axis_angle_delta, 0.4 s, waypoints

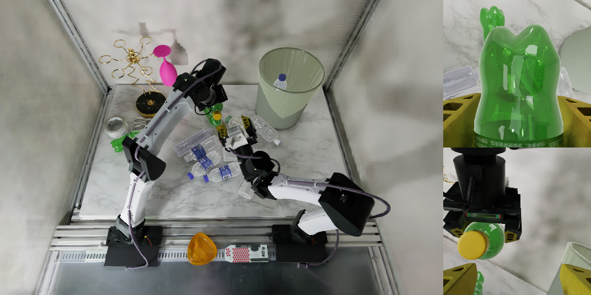R 314 -56 300, 93 29 21, 19 -89 41, 62. L 445 13 259, 55 -17 -82, 23 -91 34, 56. Camera -166 -6 965, 50 -1 -87, -1 -100 1

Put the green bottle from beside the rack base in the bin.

right position: -1.5 0.3 -0.1; rotation: -0.01 -0.99 0.11 4.4; gripper: 6.2
left position: -1.4 -2.8 1.5; rotation: -0.90 0.17 -0.39 7.9; gripper: 4.6
